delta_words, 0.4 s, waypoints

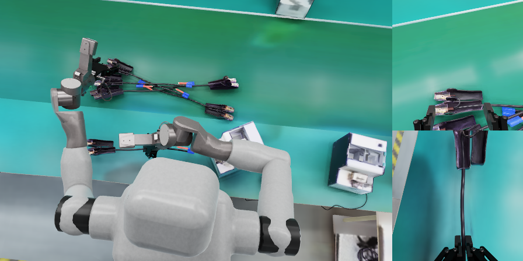R -169 1142 296, -47 88 5, -6 -8 99, 6. L -324 1097 622, 27 60 76, 94 1 -35, 70. Camera 1217, 1 95 31, 100 -1 0

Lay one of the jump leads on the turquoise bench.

R left 25 down 26 near 40 tipnear 3 cw 1 tipleft 2 close 6
